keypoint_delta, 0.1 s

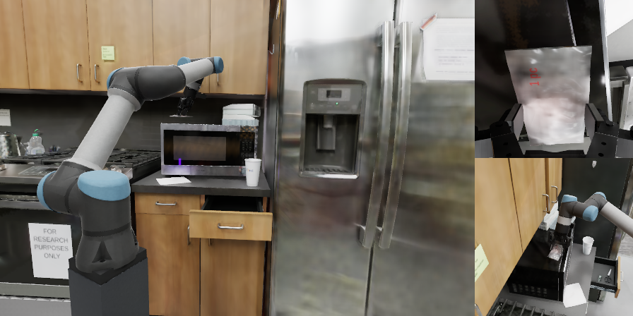R -321 -69 1331, -41 90 13, -21 4 -98, 56. Camera 300, 0 13 99, 100 -3 0

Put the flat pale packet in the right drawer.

R503496498491502463508499540
